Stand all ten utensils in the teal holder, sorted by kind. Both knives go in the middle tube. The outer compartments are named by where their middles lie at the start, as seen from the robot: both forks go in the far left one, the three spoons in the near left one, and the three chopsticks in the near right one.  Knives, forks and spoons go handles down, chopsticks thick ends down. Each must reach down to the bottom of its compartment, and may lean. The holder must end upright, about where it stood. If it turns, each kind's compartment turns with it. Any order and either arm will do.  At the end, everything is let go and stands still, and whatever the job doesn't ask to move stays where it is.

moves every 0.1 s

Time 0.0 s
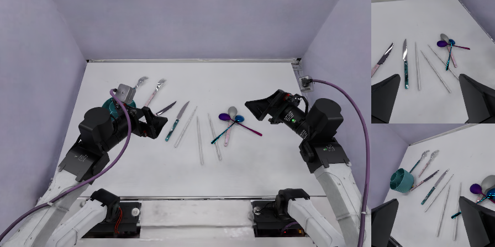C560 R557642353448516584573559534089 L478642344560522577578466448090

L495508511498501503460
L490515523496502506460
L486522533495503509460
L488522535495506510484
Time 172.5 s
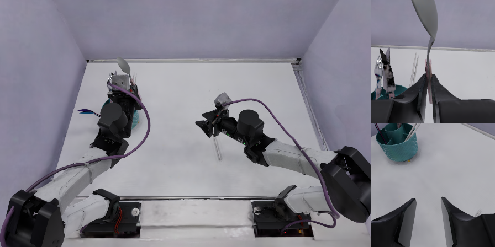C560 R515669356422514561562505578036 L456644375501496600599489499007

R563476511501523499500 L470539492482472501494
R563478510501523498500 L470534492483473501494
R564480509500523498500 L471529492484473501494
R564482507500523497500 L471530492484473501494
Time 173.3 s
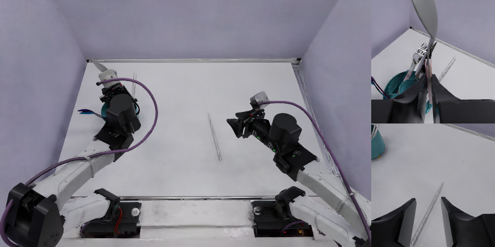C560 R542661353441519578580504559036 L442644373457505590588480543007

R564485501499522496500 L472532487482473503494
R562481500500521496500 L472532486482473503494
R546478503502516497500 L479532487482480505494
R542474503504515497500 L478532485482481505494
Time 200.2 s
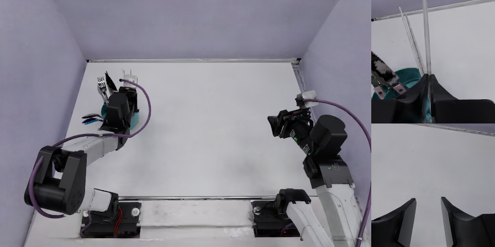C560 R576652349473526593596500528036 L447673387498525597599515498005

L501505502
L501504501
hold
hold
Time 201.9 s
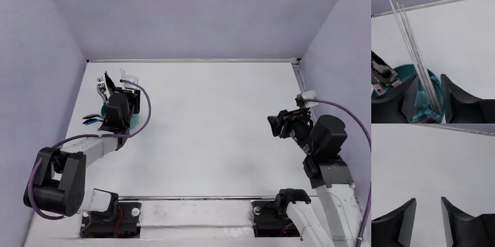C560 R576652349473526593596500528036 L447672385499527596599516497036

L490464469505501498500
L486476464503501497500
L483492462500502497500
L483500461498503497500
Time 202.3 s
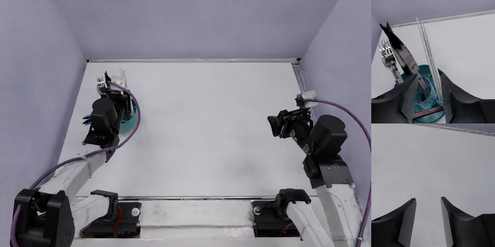C560 R576652349473526593596500528036 L442659376499518598599513498036

L484499462499503497500
L487496462500504496500
L488496463500505496500
L488497463499505495500
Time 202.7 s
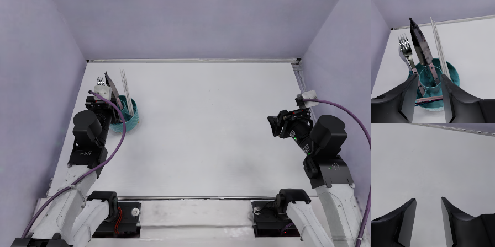C560 R576652349473526593596500528036 L435653365500511599599511499036

L489500464498505495500
L491502464498506494500
L492504465497507493500
L499510476495507494500
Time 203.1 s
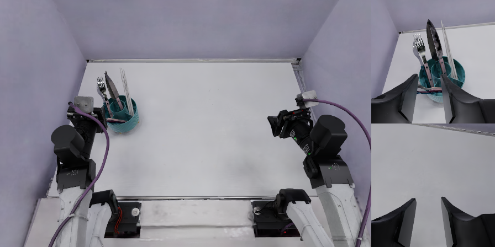C560 R576652349473526593596500528036 L427646353500505600600509500036

L502509478496508494500
L505509481495508493500
L501502479498507494500
L501500485499505495500
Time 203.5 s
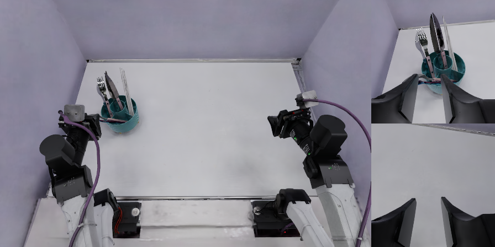C560 R576652349473526593596500528036 L424646347502506600600506498036

L505499489499507495500
L507498490499507495500
L504495489500505496500
L502492489501504496500
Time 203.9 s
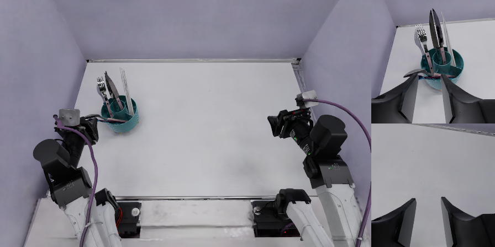C560 R576652349473526593596500528036 L424647345504507600600504495036

L504491491501504496500
L504490491502504497500
L504489491502504497500
L504489492502504498500
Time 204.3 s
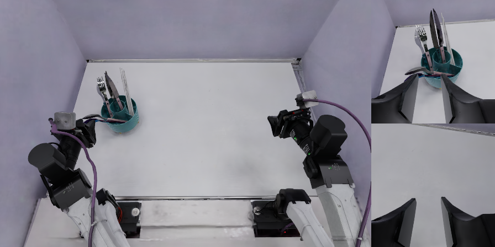C560 R576652349473526593596500528036 L422646342506506600600502494036

L505491495501504498500
L507492497501504498500
L507493498501503498500
L505494499
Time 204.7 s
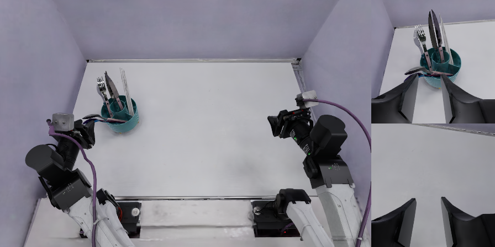C560 R576652349473526593596500528036 L423646341507506600600502492036

L504494499
L503495499
L503495499
L502496499
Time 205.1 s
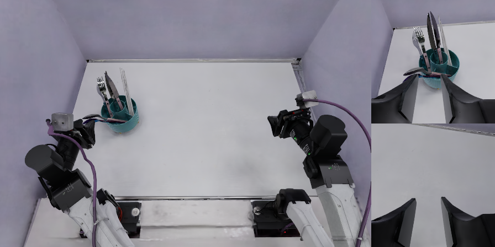C560 R576652349473526593596500528036 L423644341508505600600501492036

L501498500
hold
hold
hold
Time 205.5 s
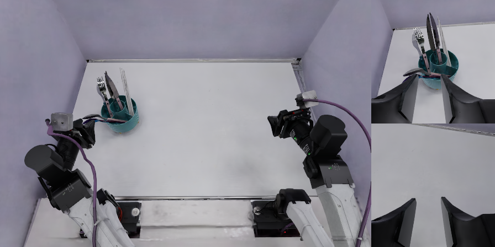C560 R576652349473526593596500528036 L424644341508504600600500492036

hold
hold
hold
hold
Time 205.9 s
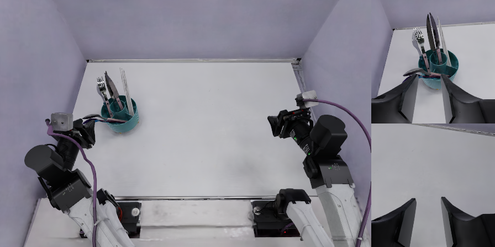C560 R576652349473526593596500528036 L424644341508504600600500492036

hold
hold
hold
hold
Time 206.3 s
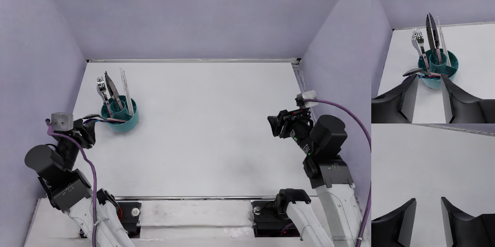C560 R576652349473526593596500528036 L424644341509504600600500491036

hold
hold
hold
hold
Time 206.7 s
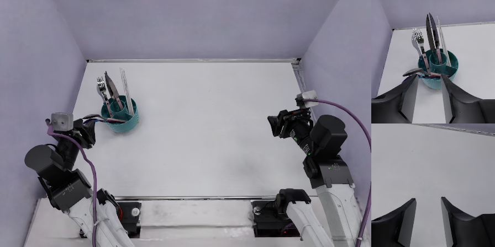C560 R576652349473526593596500528036 L424644341509504600600500491036

done
